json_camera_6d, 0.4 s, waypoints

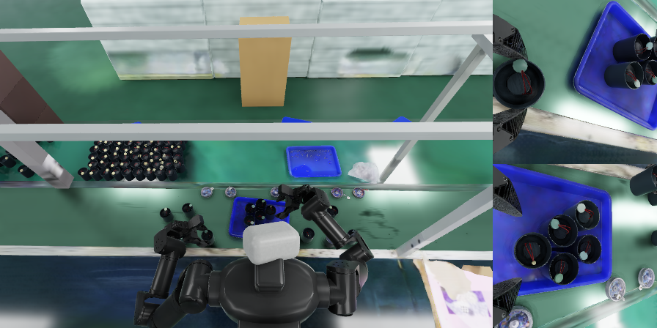R 162 247 1425, -53 41 74, 13 -82 56, 81. L -201 385 1376, 56 34 76, 31 76 -57, 62. Camera 1420, -3 -57 -82
{"right": {"position": [0.162, 0.247, 1.425], "rotation": [-0.835, -0.395, -0.383, 0.133, -0.820, 0.557], "gripper": 0.081}, "left": {"position": [-0.201, 0.385, 1.376], "rotation": [0.769, -0.549, -0.326, 0.306, 0.765, -0.568], "gripper": 0.062}}

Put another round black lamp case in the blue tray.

{"right": {"position": [0.278, 0.273, 1.395], "rotation": [-0.783, -0.563, -0.265, 0.378, -0.768, 0.517], "gripper": 0.082}, "left": {"position": [-0.140, 0.333, 1.325], "rotation": [0.811, -0.317, -0.492, -0.025, 0.821, -0.570], "gripper": 0.021}}
